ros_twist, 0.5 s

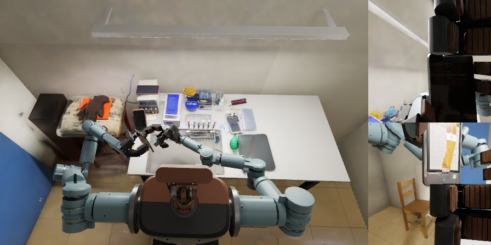R 356 173 266, -77 63 -1, -53 -64 56, 99, tips -76 -56 119, -102 -166 116, -80 -183 111, -14 -81 61, 5 -92 53. L 342 224 325, 79 -62 1, -55 -69 47, 72, tips -71 69 110, -90 156 115, -65 166 113, -12 82 61, 8 92 53. Camera -177 -11 1271, 54 2 -84, 3 -100 -1

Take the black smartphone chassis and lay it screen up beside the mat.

right_twist: {linear: {x: 0.004, y: -0.004, z: 0.002}, angular: {x: 0.00, y: 0.00, z: 0.00}}
right_gripper: {position: 0.103}
right_thumb: {thumb_x: 0.000, thumb_y: 0.000, thumb_z: 0.000}
right_index: {index_x: 0.000, index_y: 0.000, index_z: 0.000}
right_middle: {middle_x: 0.000, middle_y: 0.000, middle_z: 0.000}
right_ring: {ring_x: 0.000, ring_y: 0.000, ring_z: 0.000}
right_little: {little_x: 0.000, little_y: 0.000, little_z: 0.000}
left_twist: {linear: {x: -0.008, y: 0.006, z: 0.002}, angular: {x: 0.00, y: 0.00, z: 0.00}}
left_gripper: {position: 0.058}
left_thumb: {thumb_x: 0.000, thumb_y: 0.000, thumb_z: 0.000}
left_index: {index_x: 0.000, index_y: 0.000, index_z: 0.000}
left_middle: {middle_x: 0.000, middle_y: 0.000, middle_z: 0.000}
left_ring: {ring_x: 0.000, ring_y: 0.000, ring_z: 0.000}
left_little: {little_x: 0.000, little_y: 0.000, little_z: 0.000}
